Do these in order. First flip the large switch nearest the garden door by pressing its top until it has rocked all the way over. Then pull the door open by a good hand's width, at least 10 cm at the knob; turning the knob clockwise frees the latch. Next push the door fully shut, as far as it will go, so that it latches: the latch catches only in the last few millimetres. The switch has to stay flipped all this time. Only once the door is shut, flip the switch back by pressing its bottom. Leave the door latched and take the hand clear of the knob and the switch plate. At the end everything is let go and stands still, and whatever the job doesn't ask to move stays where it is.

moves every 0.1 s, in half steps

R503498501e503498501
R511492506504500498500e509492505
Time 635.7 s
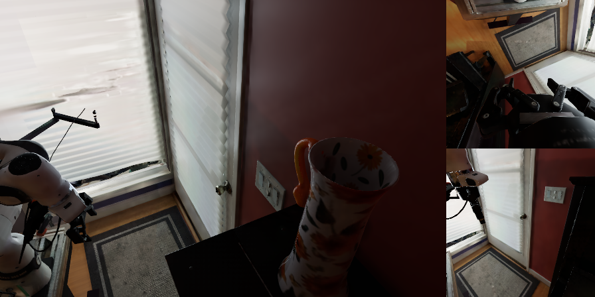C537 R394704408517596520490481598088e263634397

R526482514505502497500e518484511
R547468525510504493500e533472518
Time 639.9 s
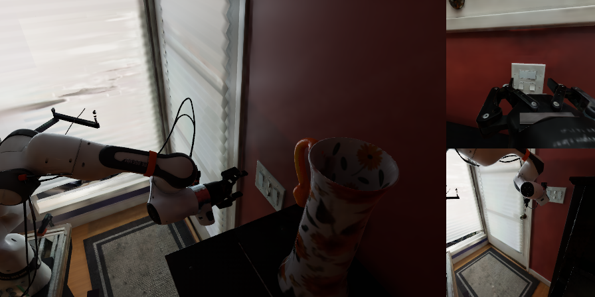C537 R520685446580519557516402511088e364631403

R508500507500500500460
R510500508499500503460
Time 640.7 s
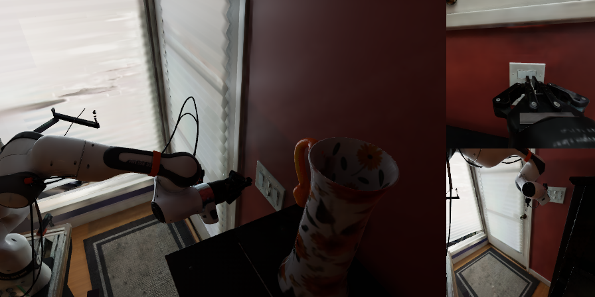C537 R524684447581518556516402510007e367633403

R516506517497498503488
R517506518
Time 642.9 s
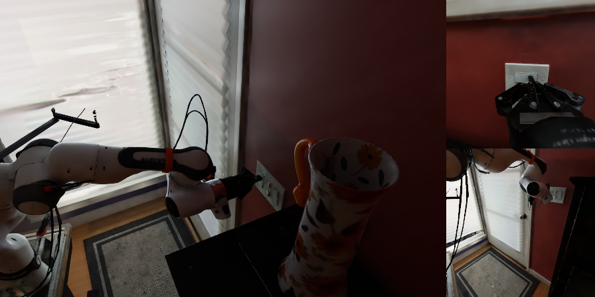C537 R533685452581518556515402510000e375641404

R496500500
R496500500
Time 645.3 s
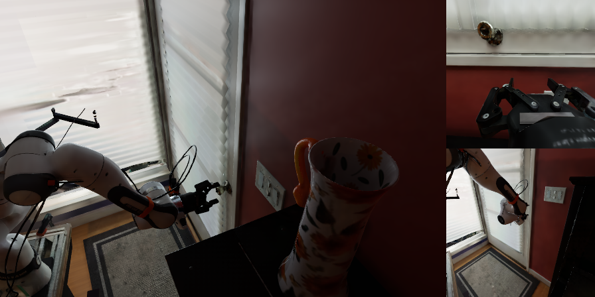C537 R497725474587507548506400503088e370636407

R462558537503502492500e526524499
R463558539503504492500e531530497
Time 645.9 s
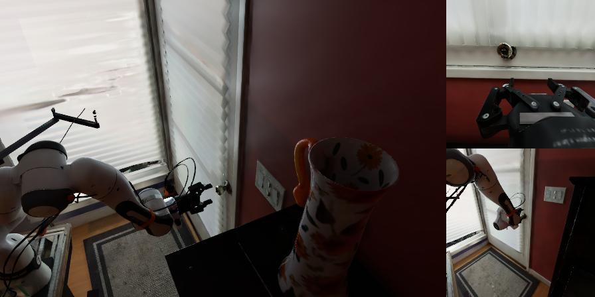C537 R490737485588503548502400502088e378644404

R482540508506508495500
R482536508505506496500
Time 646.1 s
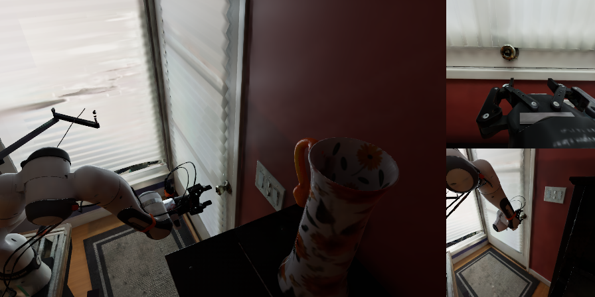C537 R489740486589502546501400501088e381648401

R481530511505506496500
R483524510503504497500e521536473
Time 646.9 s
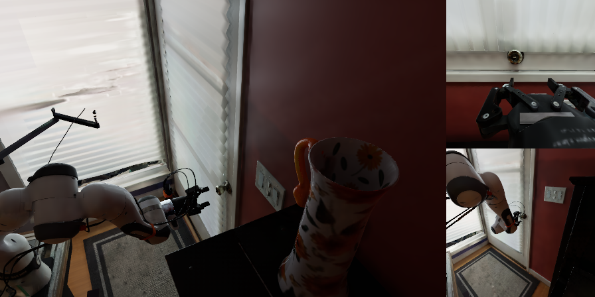C537 R487746489590501543501400500088e386657394

R490508502e508520483
R491502504e504512489
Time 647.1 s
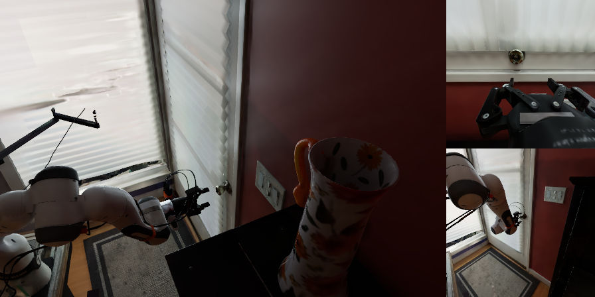C537 R487746489590501543501400500088e386658393

R491498504
R491500504
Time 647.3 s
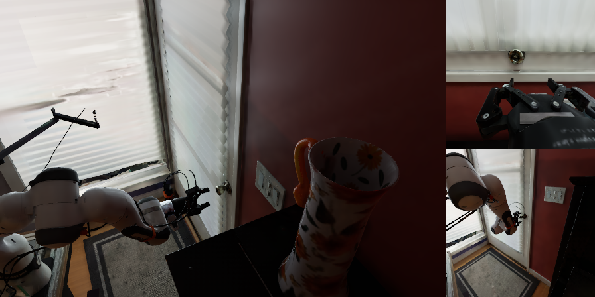C537 R487746489590500543500400499088e386659392

R491500504
R492502502
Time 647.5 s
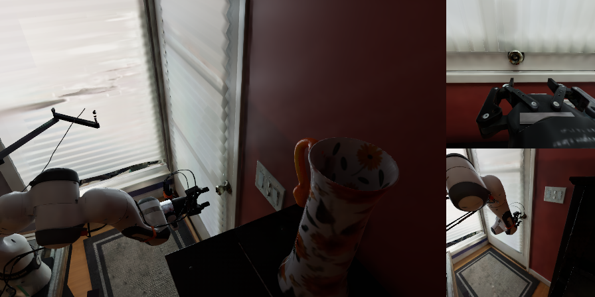C537 R487746489590499544499400499088e386659392

R493502499
R495502498
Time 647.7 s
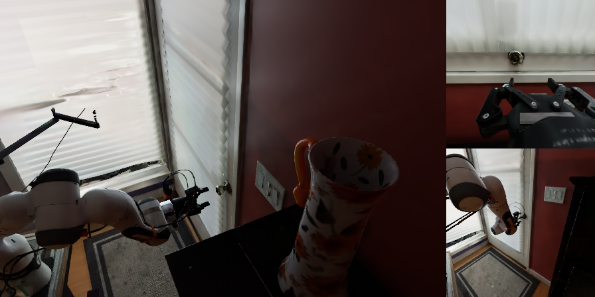C537 R487746490590499544499400499088e387659392

R495502498
R495500498
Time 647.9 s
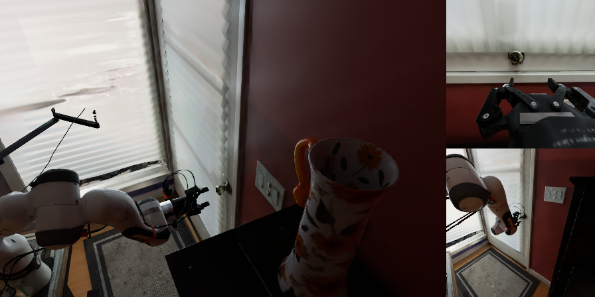C537 R487746490590499544499400499088e387659392

R495500498
hold
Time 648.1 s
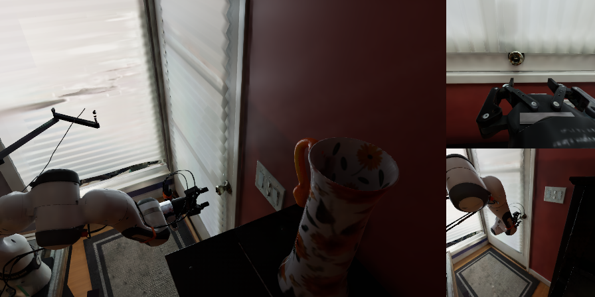C537 R486746490590499544499400499088e387659392

hold
hold
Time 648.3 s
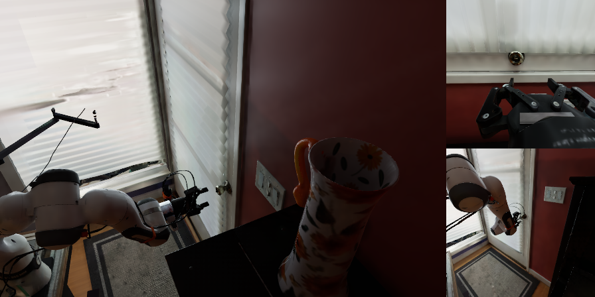C537 R486747489590499544499400499088e387660392

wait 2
R500512515
R500528533
R504542551e529562506
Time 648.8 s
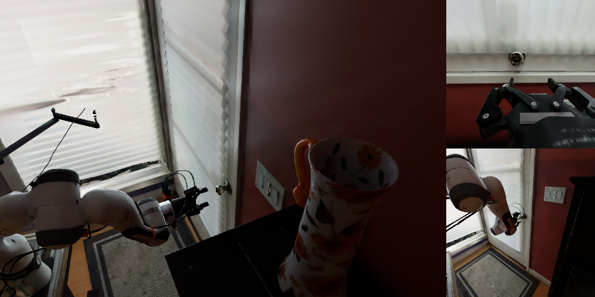C537 R485747491590499544499400499088e387660392

R509554567501498502500e538586507
R524560571
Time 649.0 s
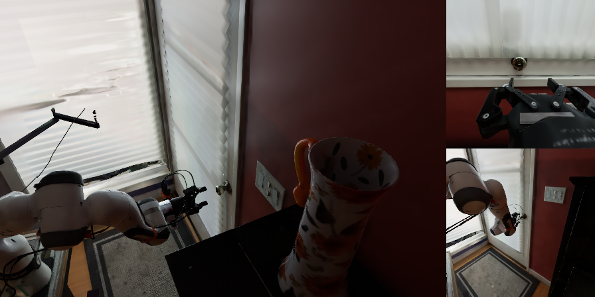C537 R484750495589499546499400499088e389663393

R537560571
R552552571e540614515
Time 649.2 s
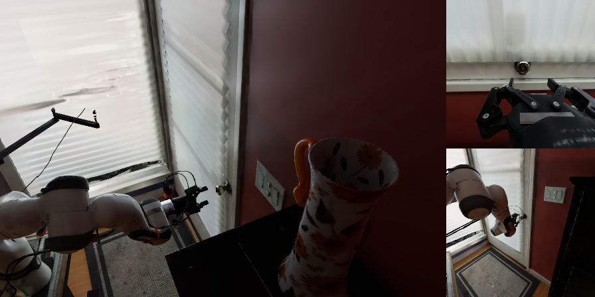C537 R486753499589499546499400499088e391669394

R562544568499502503500e534612517
R569534559
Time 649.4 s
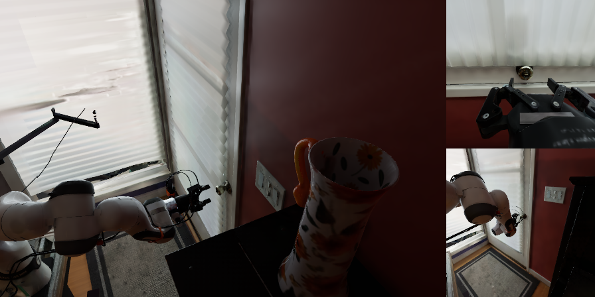C537 R489755503589498546499400498088e393674396

R572528546
R563522537e517582508
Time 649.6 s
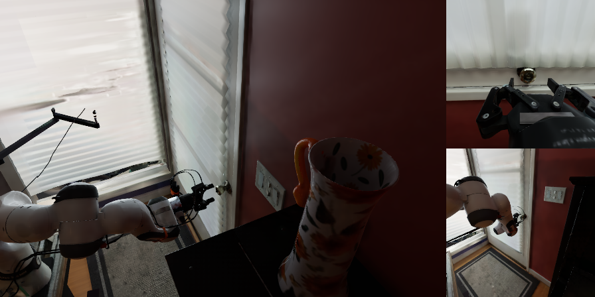C537 R493756505589498545499400498088e394678397

R554516532e514576502
R543516526497500503491
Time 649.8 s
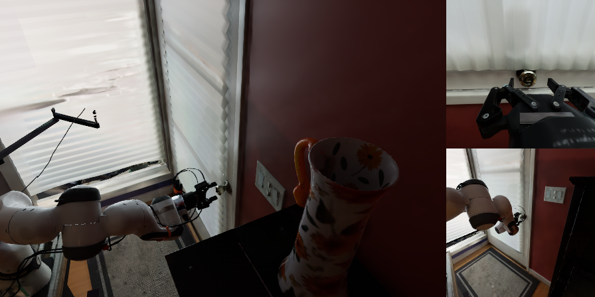C537 R496755508589498546499400498088e395681397

R536518516498502505491
R527520510498502505479e507564486
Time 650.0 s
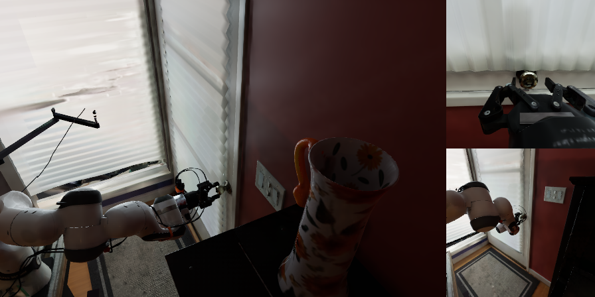C537 R497755509589498545499400499078e395684397

R520518511498500505488e504564480
R516518506500500504460
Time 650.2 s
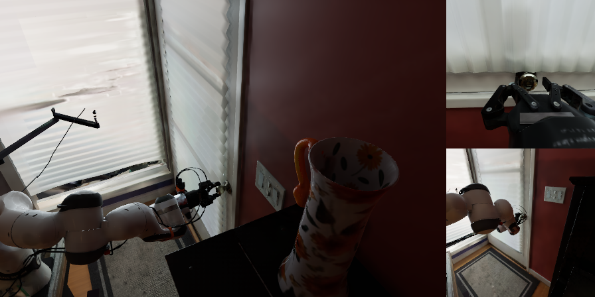C537 R498755510589498546499400499066e396686396

R515520500500502504460
R514520498498502505460
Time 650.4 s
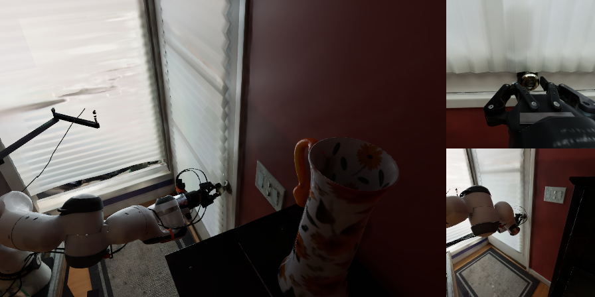C537 R498756510589499546499400499053e396688395

R515512500499502503460
R516506501499502503460
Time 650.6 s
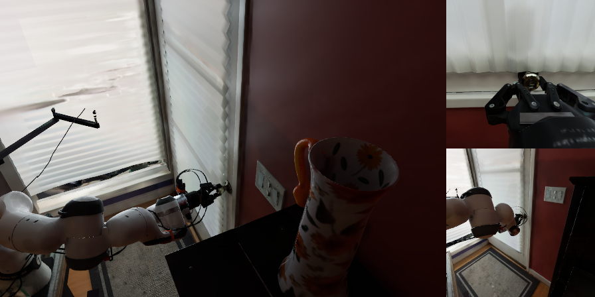C537 R498756510589499546500400499050e396690394

R513506500499502503460
R511506499499502503460
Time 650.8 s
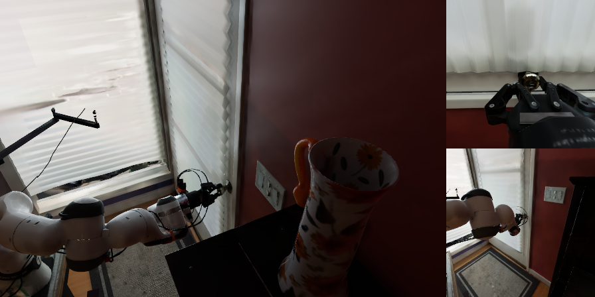C537 R499756510589499546500400499050e396691394

R507506497
R505506496
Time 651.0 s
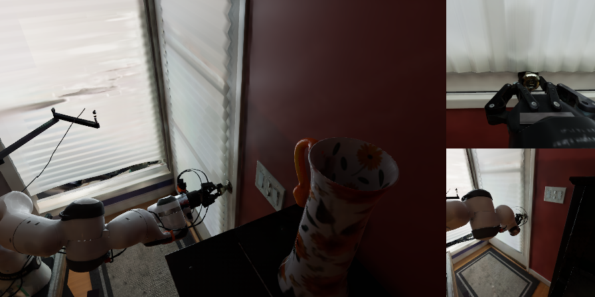C537 R499756510589500546500400499050e396692394

R505506496
R505506496
R505506496539500524490
R505506496582500544490
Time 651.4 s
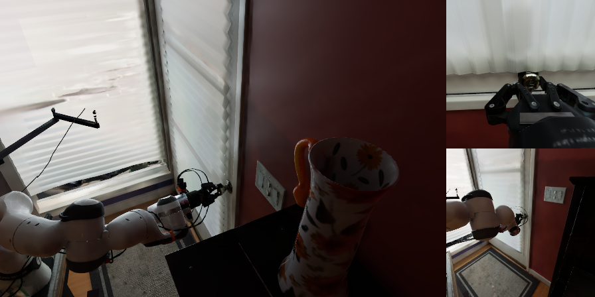C537 R499756510589500546505400491050e396693393

R505506496605500555490
R505508496613502558490
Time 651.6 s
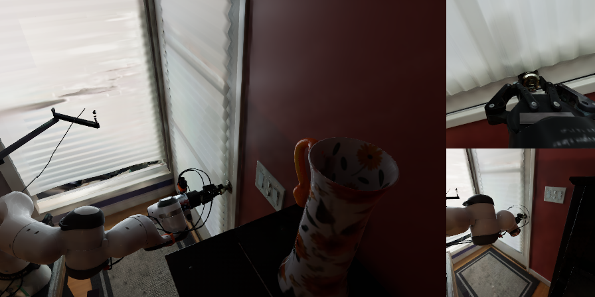C537 R499756510589500546517407467050e395698390

R502506495581502542490e494542483
R497506493550502528490e498510492
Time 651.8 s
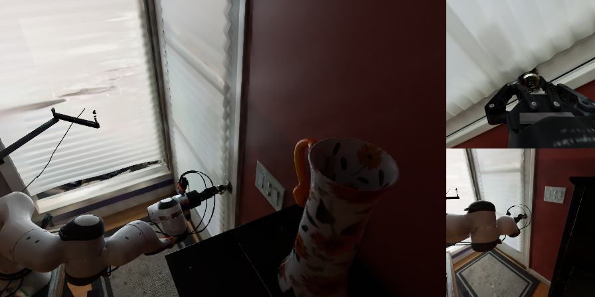C537 R499755510589500546526418450050e395702388

R485506487526504514490
R473506484515504509490
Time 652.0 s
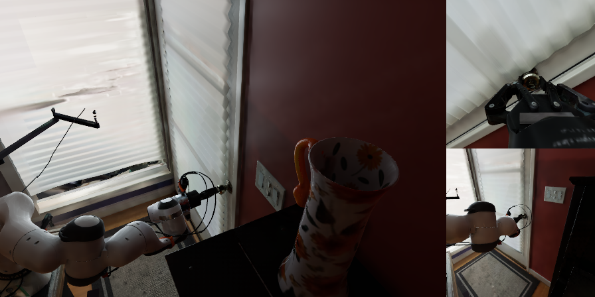C537 R499755510589500546528421446050e394703388

R447506471498508501490
R423506461483512492490
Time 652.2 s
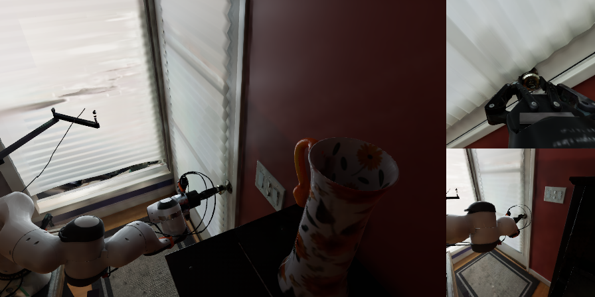C537 R498755510589500545527420446050e394703387

R397506453472514487490
R378506446465514485490
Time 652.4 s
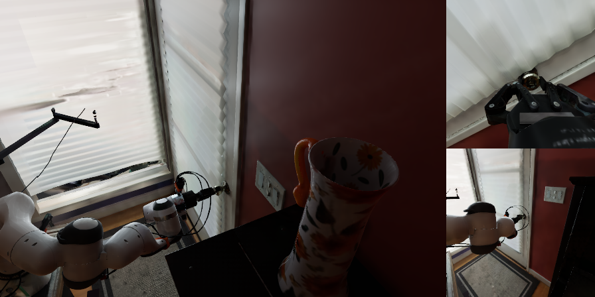C537 R494755508591499541521416451050e394703385

R386506449468510488490
R383506450466508489490
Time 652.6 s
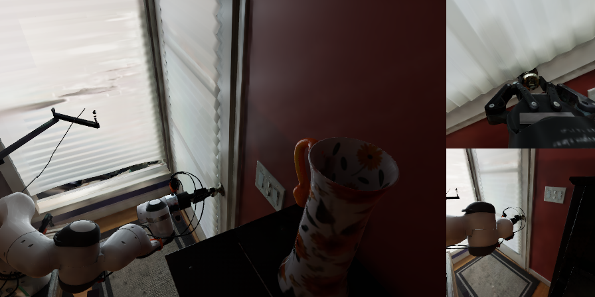C537 R488756505592499538517411457050e393701382

R386504453466508489490e485446452
R391504455467508491490e484456455
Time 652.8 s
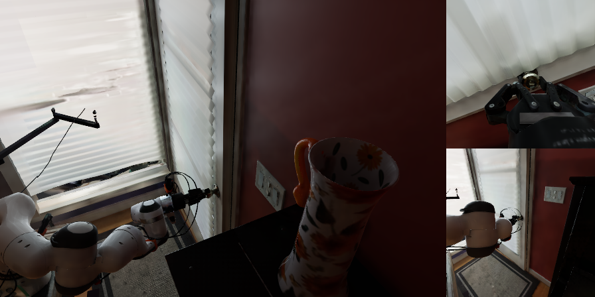C537 R483756503593499536513408464050e392700379

R411504464476504496490
R419504467476504496490
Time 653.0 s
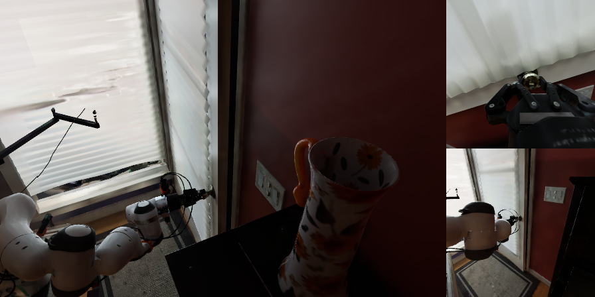C537 R479756502594499535510405469050e391700377

R427502470476504496490e488470470
R432502472476504496490e490472474
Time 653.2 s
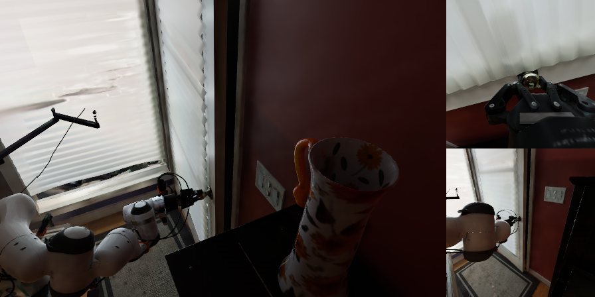C537 R476756501594499534508403475050e390700375

R435502473479504497490
R438502476484504499490
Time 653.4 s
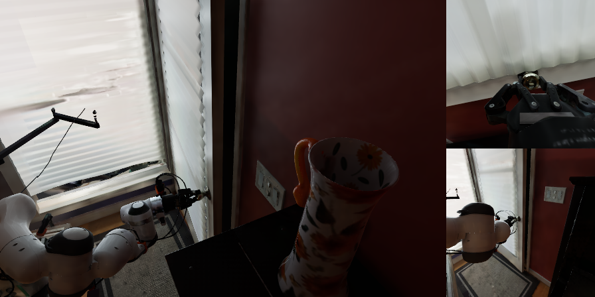C537 R474756500594499533506402480050e390700374

R443502478488504499490
R445502477483504497490e491478480
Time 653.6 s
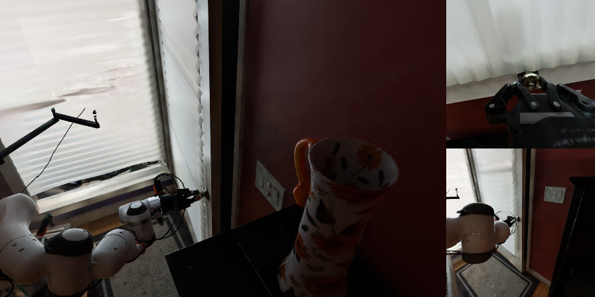C537 R472756500595499533505402483050e390700374

R446500479478504495490e492472484
R445500477473504495490
